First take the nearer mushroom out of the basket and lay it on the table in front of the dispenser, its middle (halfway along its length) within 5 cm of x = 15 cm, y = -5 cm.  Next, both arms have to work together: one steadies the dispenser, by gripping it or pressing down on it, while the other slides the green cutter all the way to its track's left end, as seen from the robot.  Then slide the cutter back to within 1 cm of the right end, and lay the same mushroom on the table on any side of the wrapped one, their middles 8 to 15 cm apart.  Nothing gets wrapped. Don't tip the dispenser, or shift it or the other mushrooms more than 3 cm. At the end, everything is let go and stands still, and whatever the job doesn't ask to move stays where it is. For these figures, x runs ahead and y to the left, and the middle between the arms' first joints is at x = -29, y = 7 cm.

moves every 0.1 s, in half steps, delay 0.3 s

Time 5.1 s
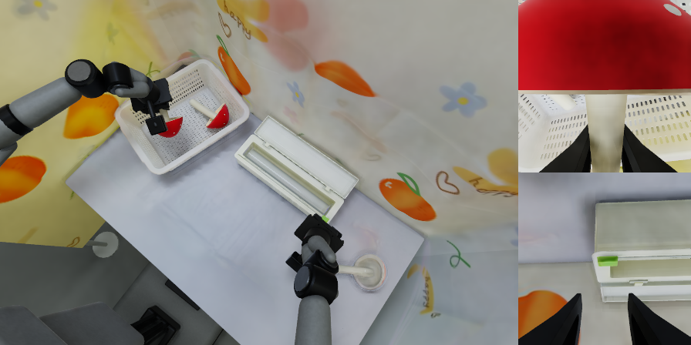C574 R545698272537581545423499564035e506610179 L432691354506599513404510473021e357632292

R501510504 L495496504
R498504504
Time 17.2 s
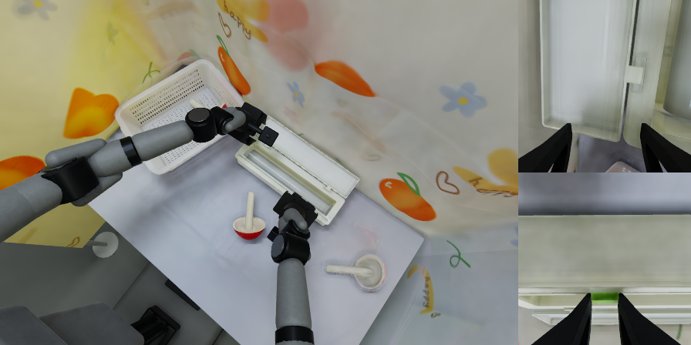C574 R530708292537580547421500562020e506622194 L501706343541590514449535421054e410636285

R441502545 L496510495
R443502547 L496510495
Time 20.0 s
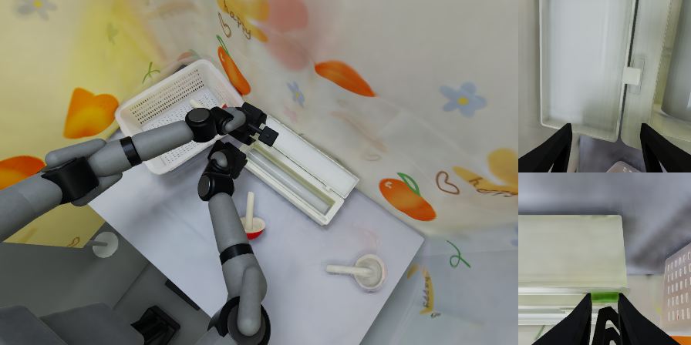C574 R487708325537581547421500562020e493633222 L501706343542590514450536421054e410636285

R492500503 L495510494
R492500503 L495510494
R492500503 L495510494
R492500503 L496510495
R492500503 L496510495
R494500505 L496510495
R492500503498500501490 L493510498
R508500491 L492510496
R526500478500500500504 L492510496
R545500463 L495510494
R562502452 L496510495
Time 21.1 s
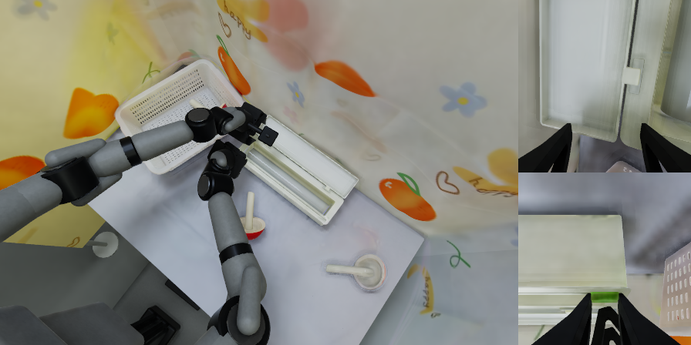C574 R487708325537581546422500562020e493633222 L501706343542590514450536421054e409637285

R567502449 L496508495
R568502447497502500490 L495510496
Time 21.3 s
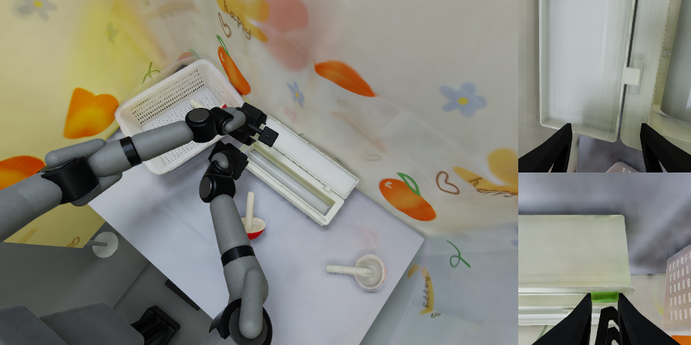C574 R490708323536580547421499562020e495632219 L501706343542590514450536421054e409637285

R570502446 L494510499
R570502446497502500504 L495510496
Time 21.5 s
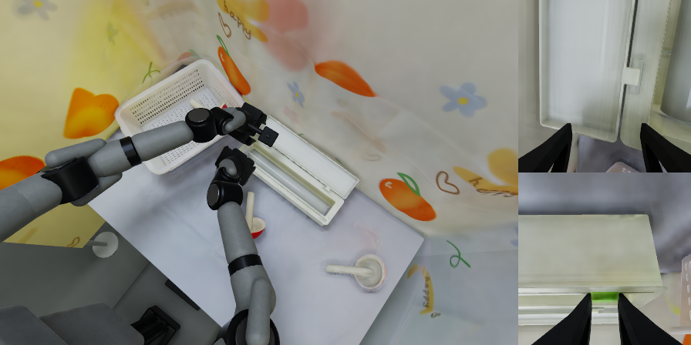C574 R494708320536580548421499562020e497631216 L501706343542590514450536421054e409637285

R570500446 L492510499
R570500446 L493510500
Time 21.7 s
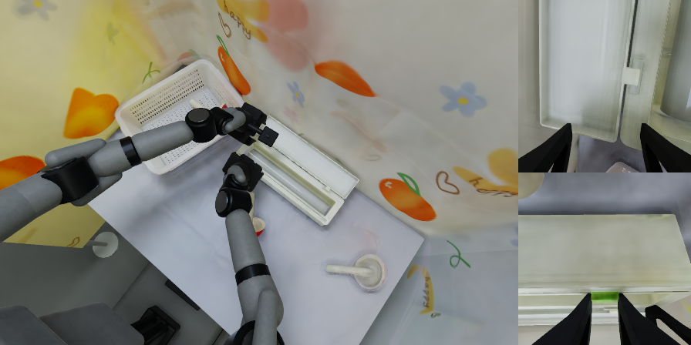C574 R499708315536580548421499562020e499630212 L501706343542590514450536421054e409637285

R570500446 L496508495
R570500446 L493510498
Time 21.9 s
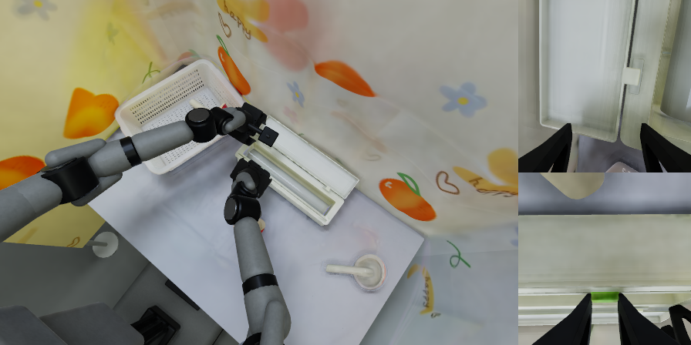C574 R505708311536580548421498561020e501628208 L501706343542590514450535421054e410637285

R571502445 L494510499
R571502445 L496508495
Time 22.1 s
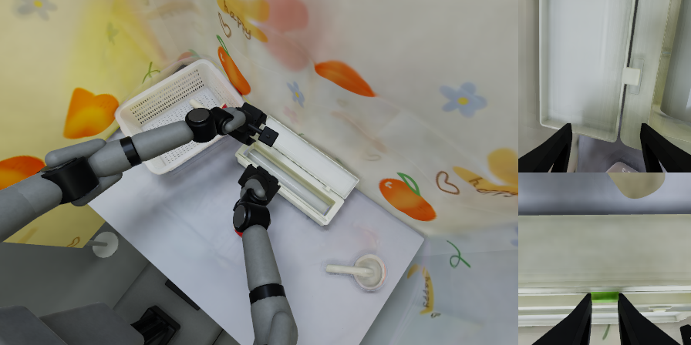C574 R510708307535581548421498561020e503626205 L501706343542590514450535421054e410637285

R573502444 L493510498
R573502444 L494510499
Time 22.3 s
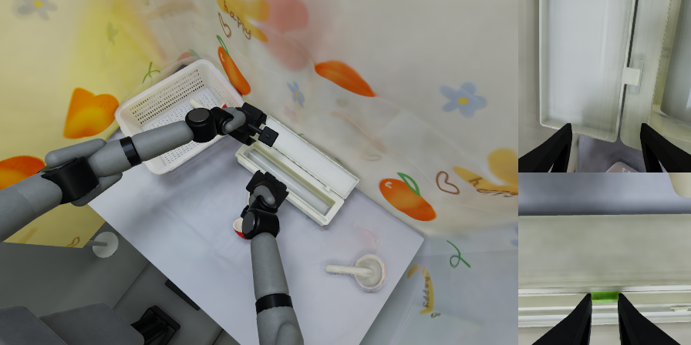C574 R515708303535581548421498561020e504624201 L501706343542590514450535421054e410637285

R573502441 L495508496
R575502440 L492510499
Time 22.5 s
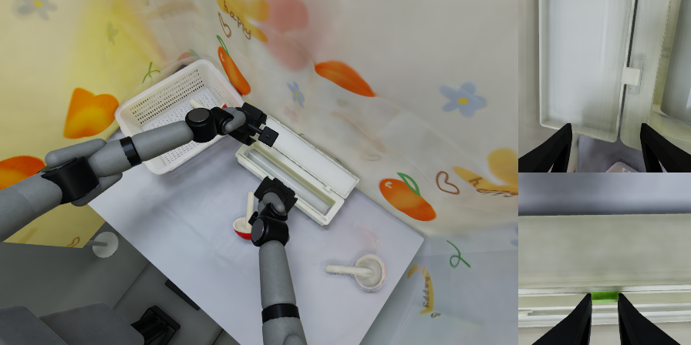C574 R521708299535581548421497561020e505623198 L501706343542590514450535421054e410637285

R575502440 L495510496
R570502443 L495508496
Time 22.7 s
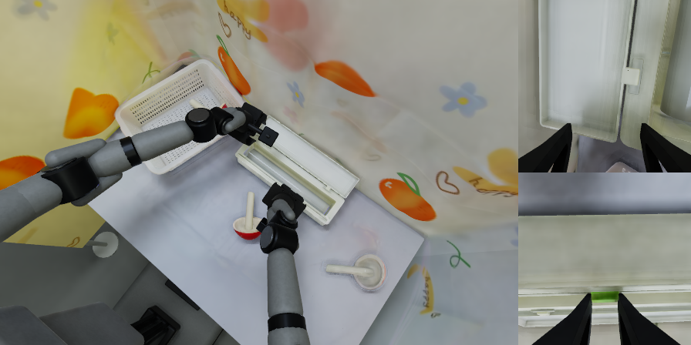C574 R528708293534580548421497561020e506621195 L501706343542590514450535421054e410637285

R551502458 L496508498
R545502463 L495508496
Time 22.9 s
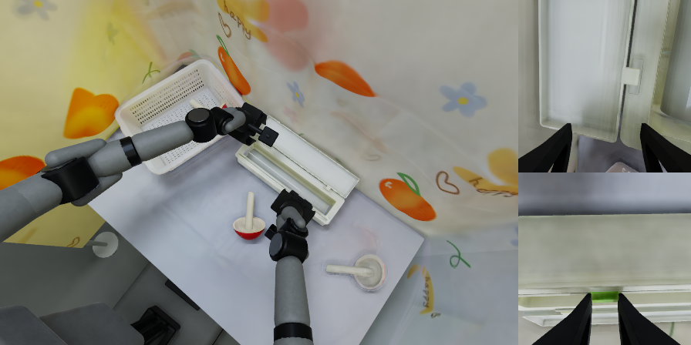C574 R532708290534580548421497561020e506620193 L501706343542590514450535421054e410637285

R539504465 L495510496
R542504463 L495510496
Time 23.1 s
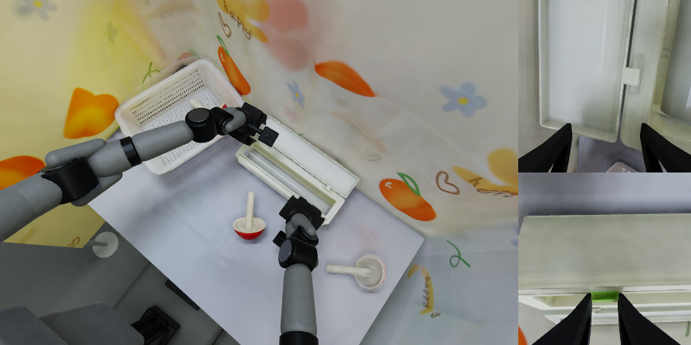C574 R538708286535580548421497561020e506619191 L501706343542590514450535421054e410637285

R537502466 L495508496
R526502475 L495508496
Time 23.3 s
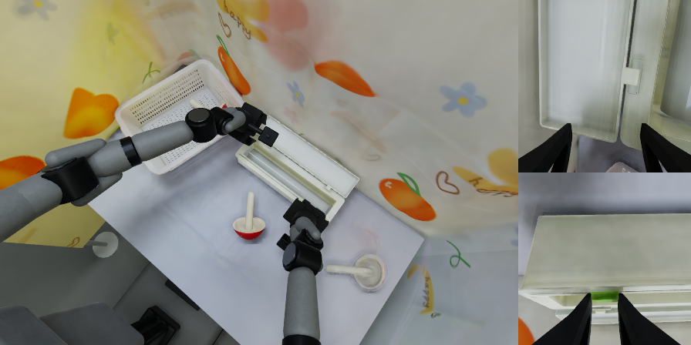C574 R539708284535580548421498561020e506619190 L501706343542590514450535421054e410637285

R524500479 L495508496
R524500479 L496508498
